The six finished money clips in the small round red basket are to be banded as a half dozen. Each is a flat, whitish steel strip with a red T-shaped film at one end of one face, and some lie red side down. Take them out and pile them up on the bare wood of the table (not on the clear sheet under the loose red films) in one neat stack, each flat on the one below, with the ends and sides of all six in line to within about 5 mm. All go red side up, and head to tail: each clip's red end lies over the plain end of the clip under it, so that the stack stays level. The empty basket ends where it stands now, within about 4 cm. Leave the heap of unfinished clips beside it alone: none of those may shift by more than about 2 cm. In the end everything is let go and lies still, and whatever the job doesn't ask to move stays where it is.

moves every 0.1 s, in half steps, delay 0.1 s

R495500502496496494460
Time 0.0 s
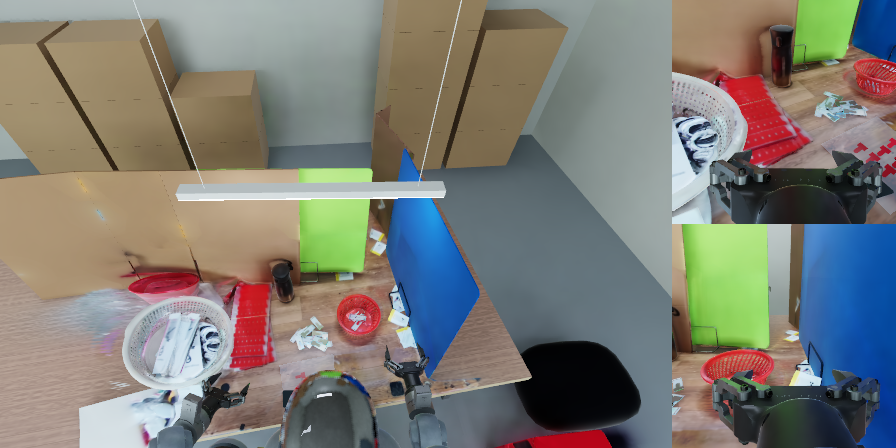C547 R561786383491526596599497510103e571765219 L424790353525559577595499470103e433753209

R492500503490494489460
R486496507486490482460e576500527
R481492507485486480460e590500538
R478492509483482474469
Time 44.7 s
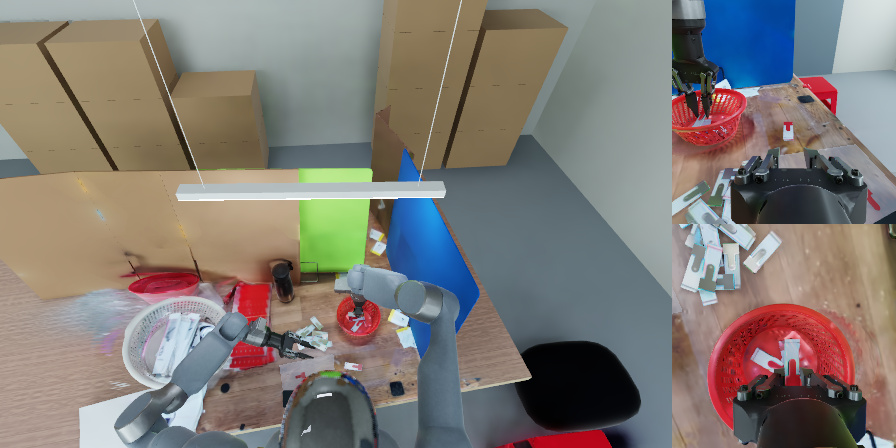C547 R526815422503599510508489599020e563680358 L486803376588546490489500401032e384746304

R497470483510462494490e532468489
R491472482509464495490
R490470484511462496490
R495474482510462494490
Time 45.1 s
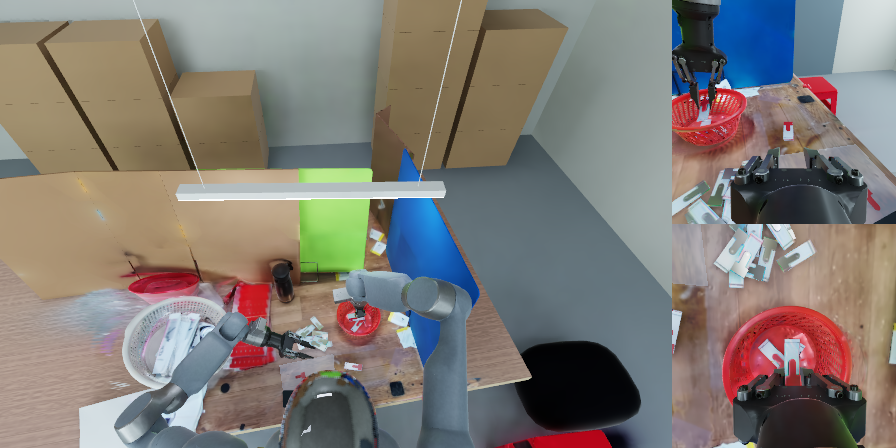C547 R524808420503598520476481595020e568672355 L486803376588546490489500401032e384746304

R499476478509464491490e523476489
R495476478510464489490e527482490
R492478474509464491490
R489480473507462490490
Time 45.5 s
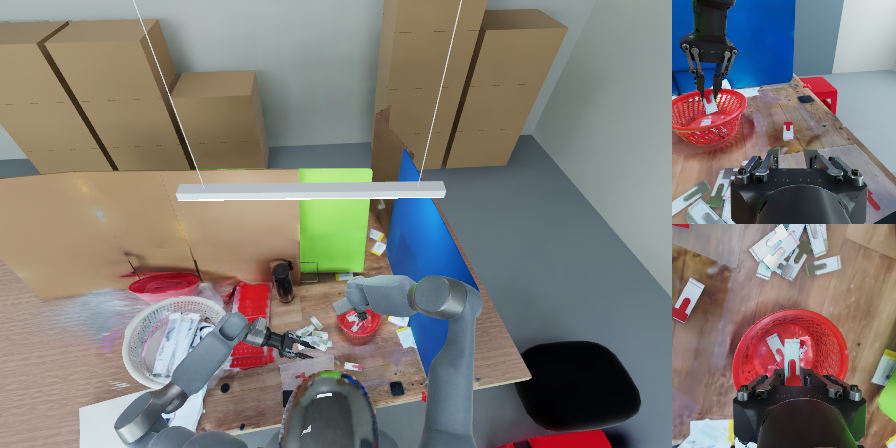C547 R524804416503596528450477584020e571667353 L486803376588546490489500401032e384746304

R494480475508464488490
R494482475506464487490e518488491
R496482471506462487490e528494493
R490486469505464489490
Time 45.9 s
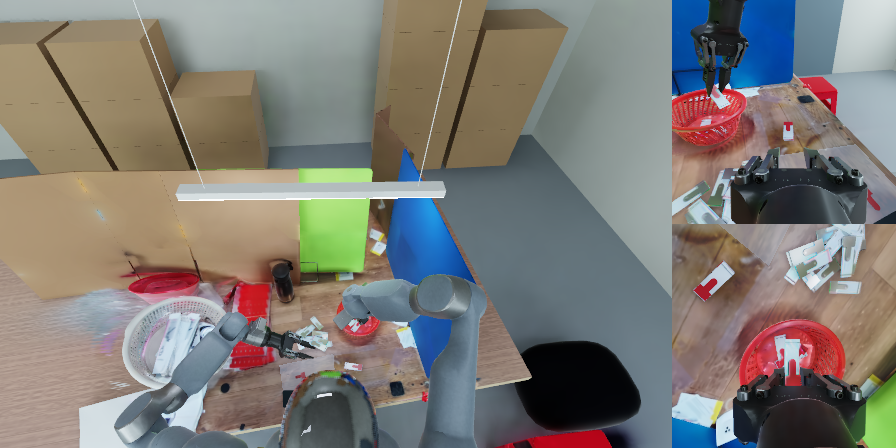C547 R523800411504594534428479566020e571662351 L486803376588546490489500401032e384746304

R488488465504464486490
R492488470503464484490e505490494
R495490469503462484490e518498495
R491494467500464487490
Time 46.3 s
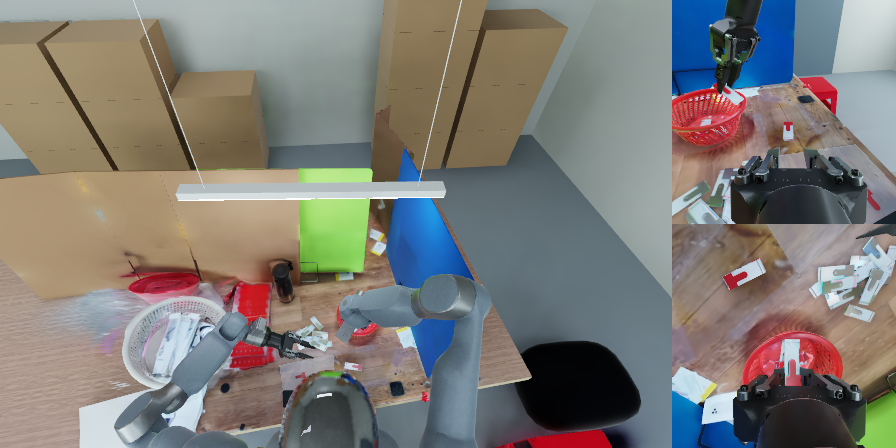C547 R521798406504592538413485546020e572660350 L486803376588546490489500401032e384746304

R492494465498464486490
R496492471501464485490e506496496
R497496470501464485490e516506499
R490502464496466485490
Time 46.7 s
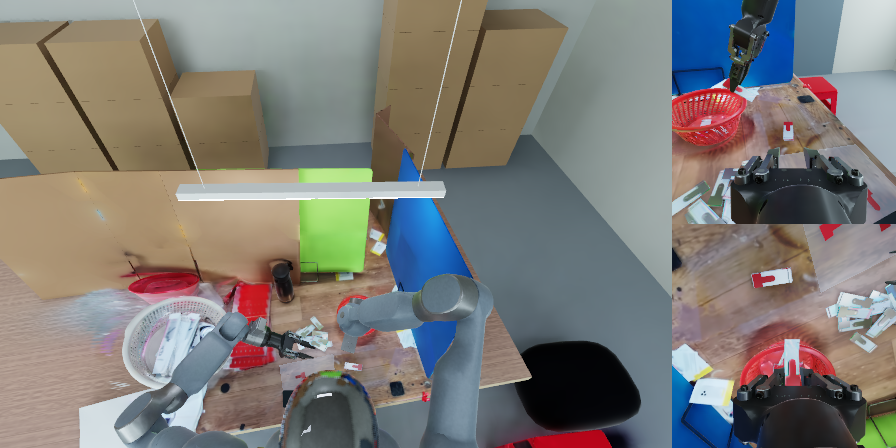C547 R520797400504592539402495521020e572658349 L486803376588546490489500401032e384746304

R490502464496464485490
R494500471496464485490e511506501
R497502470496464485490e525516503
R490506469493466488490
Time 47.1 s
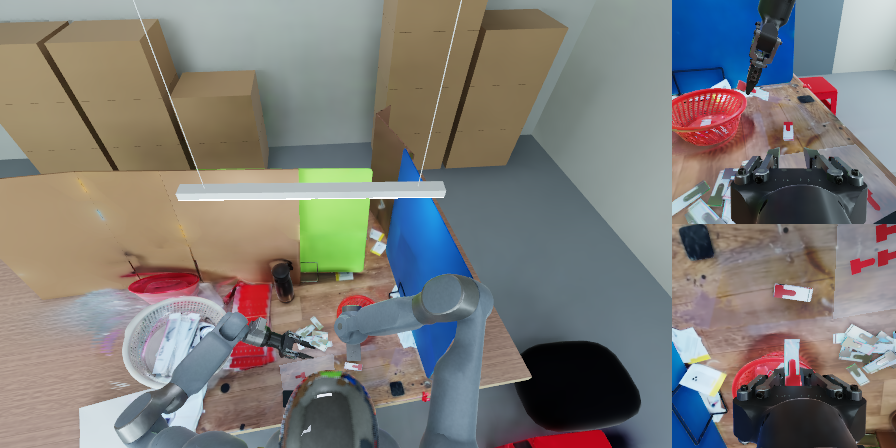C547 R518798393504593538401508492020e572658349 L486803376588546490489500401032e384746304

R491508467491464487490
R492506474493464486490e511514505
R497508474493464486490e523524507
R492514470490466489490
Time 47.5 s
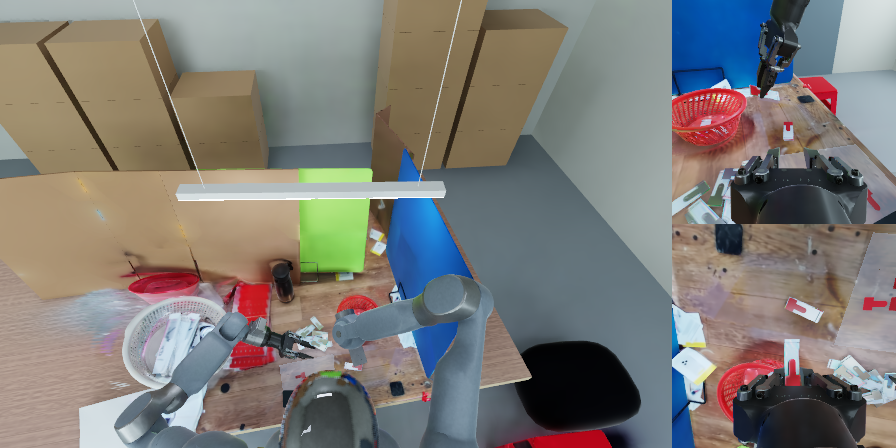C547 R517800387504594533408516465020e574661350 L486803376588546490489500401032e384746304

R491514472489464490490
R494514475489464490490e514524507
R499516478490466489490e523534508
R493520477489466490490
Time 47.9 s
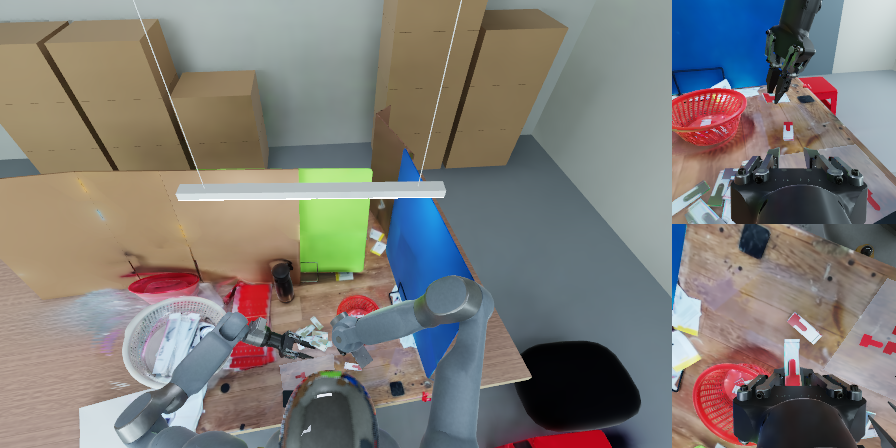C547 R516803381504596527420519443020e575664351 L486803376588546490489500401032e384746304

R491520481486464491490
R496520485486464491490
R499522488488466492490e498518508
R499524488487466494490e497518507
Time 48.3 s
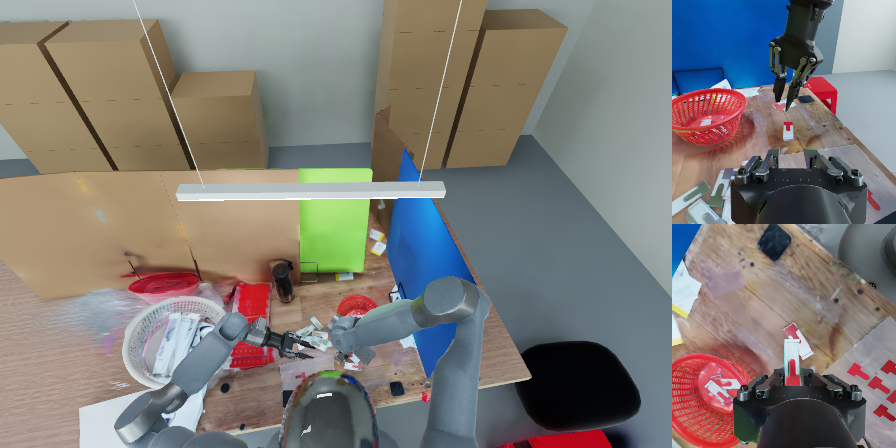C547 R516807376504598518442517420020e575668353 L486803376588546490489500401032e384746304

R497524488485466495490
R501524494485466495490
R501526494486468496490
R501516498493482497490e460482501
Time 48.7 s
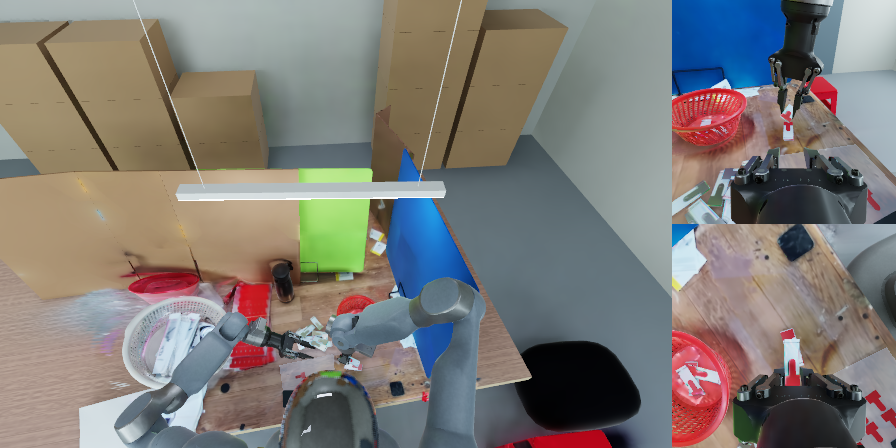C547 R515812374503600509465509407020e572670354 L486803376588546490489500401032e384746304

R501514498495486497490e452474499
R504510506495480497490
R506514505492482498490
R501510503494488499490
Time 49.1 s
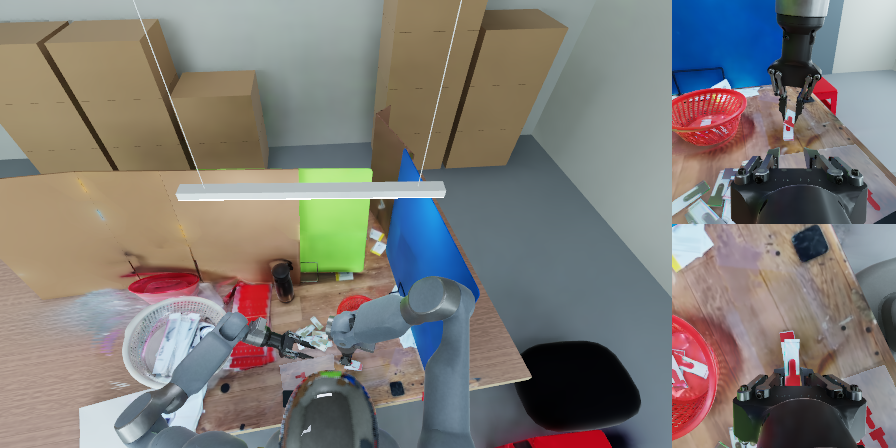C547 R515815373504600504476505403020e567669354 L486803376588546490489500401032e384746304

R501510503496486500490e475494501
R499512502494482499490e472494502
R505510504495484497490
R501506507498492499490
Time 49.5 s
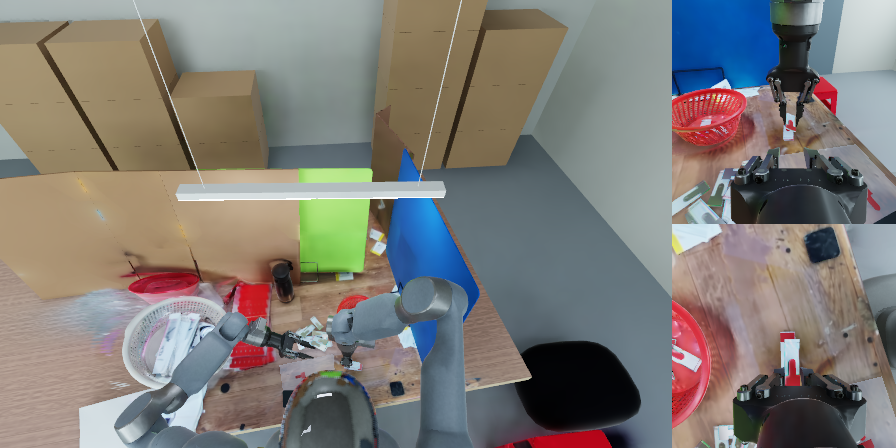C547 R515818372504600499489500401020e563669355 L486803376588546490489500401032e384746304

hold
hold
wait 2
R504506500498502499490
R506512501496504498490
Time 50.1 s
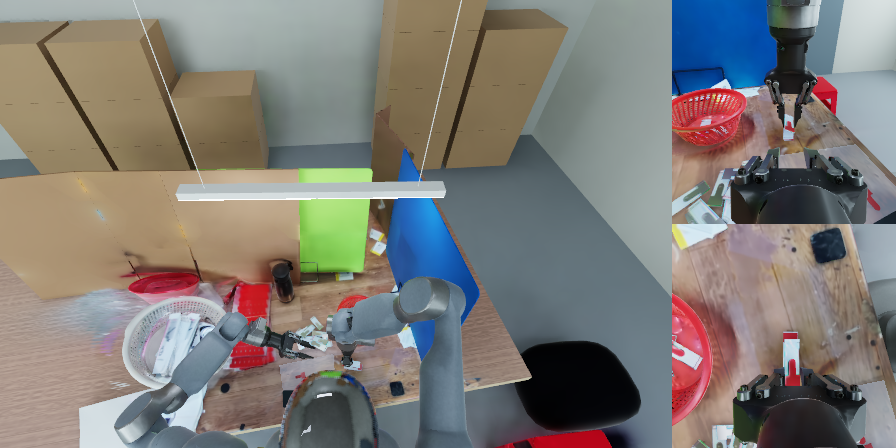C547 R515818373504600499490499401020e562670355 L486803376588546490489500401032e384746304

R509516500495504497490
R508514502497504496490
R508514502497504496490
R504510500
